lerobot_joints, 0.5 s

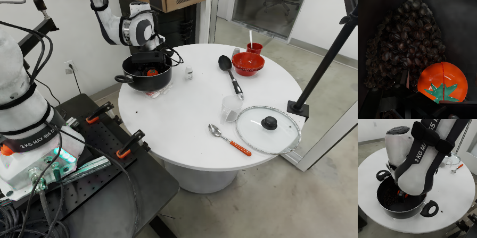R joints 17 44 3 -120 -11 164 -16, 508 203 36, -1 0 -100, -71 70 0, 88. Camera 58 -464 602, 45 48 -75, 70 -71 -4
{"j1.pos": 16.7, "j2.pos": 44.0, "j3.pos": 3.4, "j4.pos": -120.4, "j5.pos": -11.0, "j6.pos": 163.6, "j7.pos": -15.7, "grip.pos": 100}

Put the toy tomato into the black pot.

{"j1.pos": 15.3, "j2.pos": 43.2, "j3.pos": 4.5, "j4.pos": -120.5, "j5.pos": -10.9, "j6.pos": 163.2, "j7.pos": -16.3, "grip.pos": 99}
